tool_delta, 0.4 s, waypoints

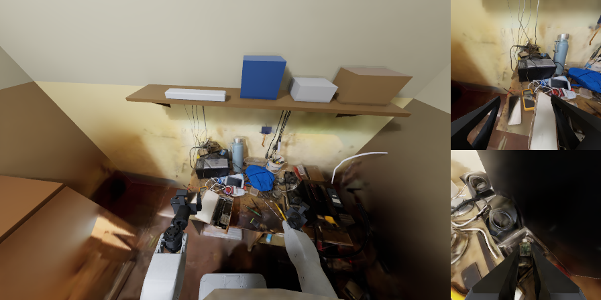R 475 863 308, 62 56 56, 67 0 -74, 21. L -177 605 298, 2 34 94, 100 0 -2, 89. Base. Camera 895, 0 70 72, 100 0 0

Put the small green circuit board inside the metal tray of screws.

R500503504500500500511 L500500500 B500500500
